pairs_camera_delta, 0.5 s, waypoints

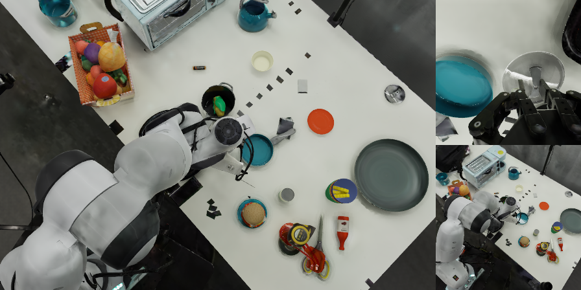R 21 -16 1190, -2 5 100, -95 -30 0, 30. Camera 1179, 0 -23 -97

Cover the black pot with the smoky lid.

position x=-3 y=+2 z=+2 rotation rx=-10.5 ry=+1.1 rz=+0.0 grip=-10
